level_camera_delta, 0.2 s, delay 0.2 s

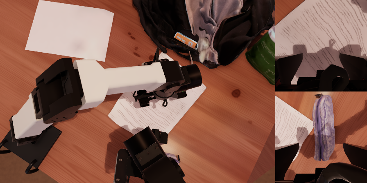R 44 630 -55, -2 100 3, -10 3 -99, 88. L 82 727 143, 1 100 0, -97 1 -23, 75. Camera 761, 1 98 22, 100 -1 0

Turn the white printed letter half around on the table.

R498501497497498498500 L496503501500499502500
